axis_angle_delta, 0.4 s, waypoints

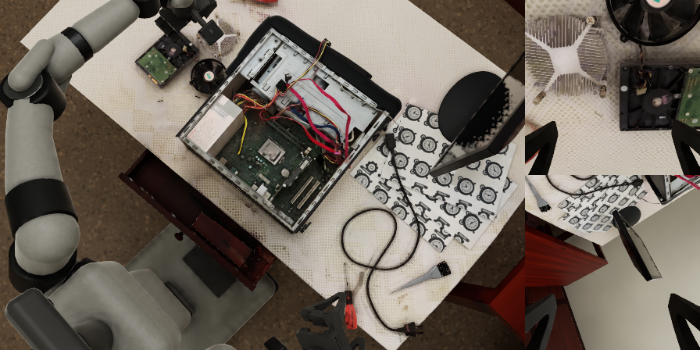R 279 -255 381, 77 3 -64, 30 87 40, 89. L 501 430 104, 0 -1 -100, -100 -1 0, 89. Camera 263 -69 1128, 11 11 -99, 72 -69 0

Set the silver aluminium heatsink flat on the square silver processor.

right gripper: 8.9
left position: 0.6 0.0 -1.9; rotation: 0.77 0.13 0.62 0.1; gripper: 4.7
